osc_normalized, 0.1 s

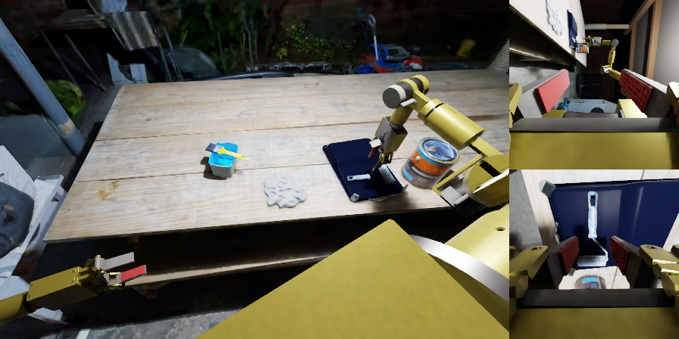R 400 -774 147, 5 -10 -99, 94 -34 8, 45. L 370 116 277, -13 -99 -1, 0 -1 100, 72. Base. Head -30 48. Camera 54 -33 867, 57 -31 -76, -48 -88 0

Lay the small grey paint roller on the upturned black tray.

[-0.004, 0.014, 0.115, 0.000, 0.000, 0.000, -0.11, 0.000, 0.000, 0.000, 0.000, 0.000, 0.000, -0.78, 0.000, 0.000, 0.000, 0.000, 0.000]
